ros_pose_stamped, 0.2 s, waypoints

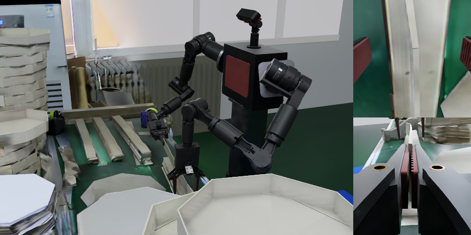R 372 -58 122, 10 99 -7, 99 -11 -7, 2. L 411 335 66, 0 -7 -100, 99 -10 1, 83. Camera 938 1678 920, -32 -88 -34, -94 34 0
right_pose: {position: {x: 0.3719, y: -0.0585, z: 0.1221}, orientation: {x: -0.560, y: -0.471, z: -0.491, w: 0.473}}
right_gripper: {position: 0.0020}
left_pose: {position: {x: 0.4106, y: 0.3346, z: 0.0658}, orientation: {x: 0.743, y: 0.669, z: -0.023, w: 0.026}}
left_gripper: {position: 0.0829}

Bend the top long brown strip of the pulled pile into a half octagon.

right_pose: {position: {x: 0.3722, y: -0.0589, z: 0.1212}, orientation: {x: -0.546, y: -0.488, z: -0.505, w: 0.456}}
right_gripper: {position: 0.0000}
left_pose: {position: {x: 0.4118, y: 0.3331, z: 0.0764}, orientation: {x: 0.743, y: 0.669, z: -0.022, w: 0.027}}
left_gripper: {position: 0.0663}
